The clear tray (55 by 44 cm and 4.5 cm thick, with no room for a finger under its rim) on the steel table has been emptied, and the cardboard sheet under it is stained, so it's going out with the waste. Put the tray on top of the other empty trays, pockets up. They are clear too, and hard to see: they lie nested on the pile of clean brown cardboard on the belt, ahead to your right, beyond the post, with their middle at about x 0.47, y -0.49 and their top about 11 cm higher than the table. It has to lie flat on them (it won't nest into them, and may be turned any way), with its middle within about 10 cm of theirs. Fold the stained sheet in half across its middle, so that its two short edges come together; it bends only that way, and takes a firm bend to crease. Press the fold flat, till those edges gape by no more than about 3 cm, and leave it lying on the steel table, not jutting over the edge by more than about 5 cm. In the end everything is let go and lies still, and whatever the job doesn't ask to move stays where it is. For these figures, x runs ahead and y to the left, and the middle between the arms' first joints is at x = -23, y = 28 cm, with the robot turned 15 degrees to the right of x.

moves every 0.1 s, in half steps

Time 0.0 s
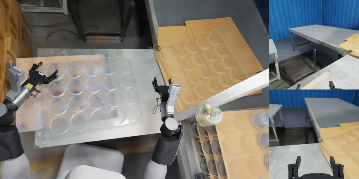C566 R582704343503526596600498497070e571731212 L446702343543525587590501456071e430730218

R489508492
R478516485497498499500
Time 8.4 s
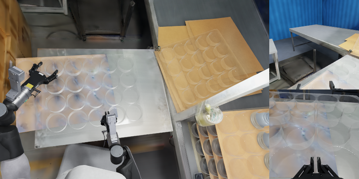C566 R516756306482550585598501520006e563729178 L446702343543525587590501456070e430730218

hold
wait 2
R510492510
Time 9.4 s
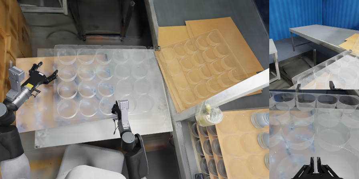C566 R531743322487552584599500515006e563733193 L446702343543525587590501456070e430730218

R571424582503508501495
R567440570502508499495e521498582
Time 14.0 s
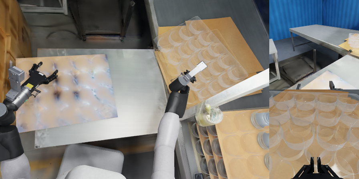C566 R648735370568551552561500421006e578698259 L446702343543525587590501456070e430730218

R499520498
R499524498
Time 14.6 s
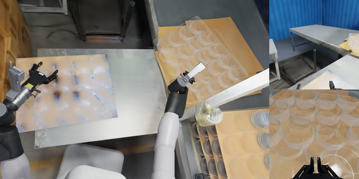C566 R648739370568551552561500421006e578697259 L446702343543525587590501456070e430730218

R497516499
R497512499
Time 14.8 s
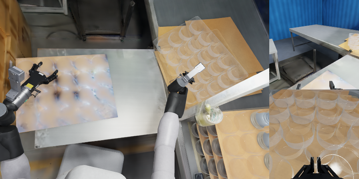C566 R648740370568551552561500421006e578697259 L446702343543525587590501456070e430730218

R499508498
R498508497
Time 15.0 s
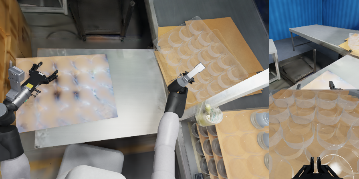C566 R648740370568551552561500421006e578697259 L446702343543525587590501456070e430730218

R496508497
R499508498
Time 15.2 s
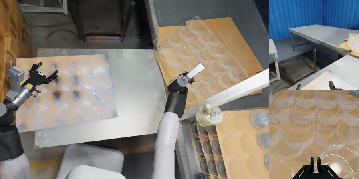C566 R648740370568551552561500421006e578697259 L446702343543525587590501456070e430730218

R499506498
R499506498
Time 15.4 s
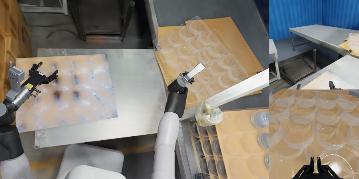C566 R648740370568551552561500421006e578697259 L446702343543525587590501456070e430730218

R499504498
R499504498500500500514
R499504498500500500505
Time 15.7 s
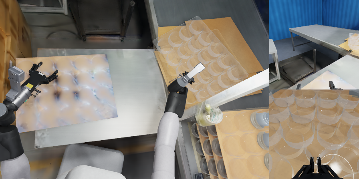C566 R648740370568552552561500421011e578697259 L446702343543525587590501456070e430730218

hold
hold
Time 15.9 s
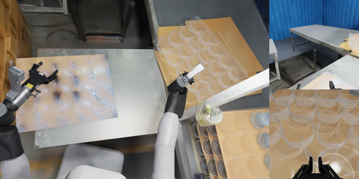C566 R648741370568552552561500421011e578697259 L446702343543525587590501456070e430730218

hold
hold
hold
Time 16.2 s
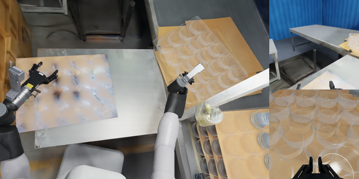C566 R648741370568552552561500421011e578697259 L446702343543525587590501456070e430730218

R500498500500500500514
R500498500500500500514
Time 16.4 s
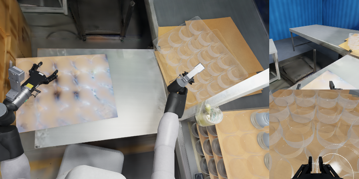C566 R648741370568552552561500421019e578698259 L446702343543525587590501456070e430730218

R494484497500500500513
R489468492500500500506
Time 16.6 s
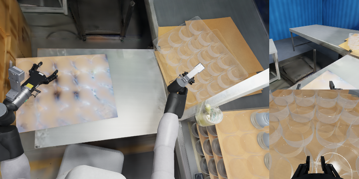C566 R647739369568552551561499421026e578699258 L446702343543525587590501456070e430730218

R475450489503496501500
R463442484503494501500
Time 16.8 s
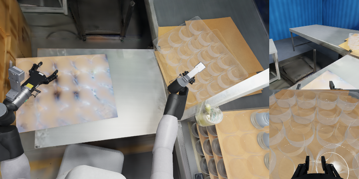C566 R644734367567553552562499422028e577703256 L446702343543525587590501456070e430730218

R475462489
R462478489503490501500
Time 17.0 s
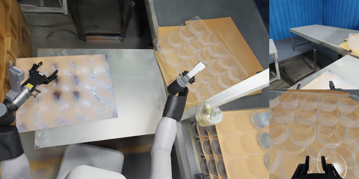C566 R641731366566552554564500423028e576706253 L446702343543525587590501456070e430730218

R445484483498482501500
R439482482500482500500
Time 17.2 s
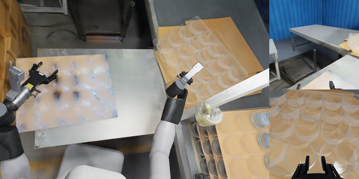C566 R635730364562553558569499427028e576710249 L446702343543525587590501456070e430730218

R436488483500480500500
R428494483501478502500
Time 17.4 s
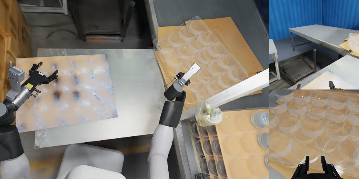C566 R629729363557554562574499432028e575714246 L446702343543525587590501456070e430730218

R426494479501478502500
R450496485500484500500
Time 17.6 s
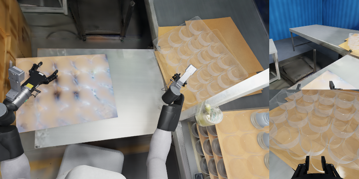C566 R622729361552554566578500438028e574717242 L446702343543525587590501456070e430730218

R449494487500484500500
R438494484500480500500
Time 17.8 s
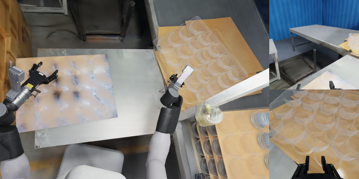C566 R617728359548554569582500443028e574719239 L446702343543525587590501456070e430730218

R429492480500476500500e513520463
R452496484500484500500e517512472
